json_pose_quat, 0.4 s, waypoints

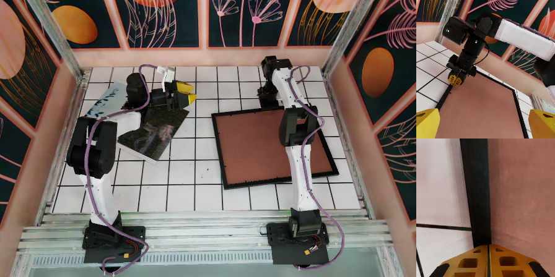R 508 -255 28, 2 1 -100, -100 -10 -2, 0. L 433 43 229, 17 -99 0, -86 -15 48, 70. Camera -165 1 948, 50 -1 -87, -2 -100 0
{"right": {"position": [0.508, -0.255, 0.028], "rotation": [0.010, -0.741, 0.672, -0.004], "gripper": 0.000}, "left": {"position": [0.433, 0.043, 0.229], "rotation": [0.575, 0.638, -0.308, 0.409], "gripper": 0.070}}

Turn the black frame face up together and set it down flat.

{"right": {"position": [0.512, -0.254, 0.032], "rotation": [0.013, -0.743, 0.669, -0.006], "gripper": 0.034}}
